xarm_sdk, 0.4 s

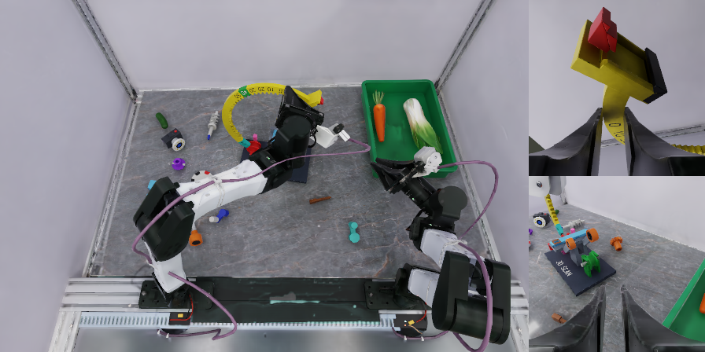R 296 -233 202, 75 64 14, 65 -76 0, 13. L 422 -6 322, 98 -18 -5, 0 27 -96, 20. Camera -149 24 948, 48 4 -88, 1 -100 -4
right.set_servo_cartesian([296.0, -233.4, 202.1, 0.3, -81.8, -139.7])
right.set_gripper_position(140)
left.set_servo_cartesian([421.9, -6.2, 322.4, -93.0, 15.3, -101.1])
left.set_gripper_position(207)

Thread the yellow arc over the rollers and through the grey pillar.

right.set_servo_cartesian([296.0, -233.4, 202.1, 1.3, -81.7, -140.7])
right.set_gripper_position(134)
left.set_servo_cartesian([419.8, -4.0, 339.3, -89.7, 13.1, -99.4])
left.set_gripper_position(45)
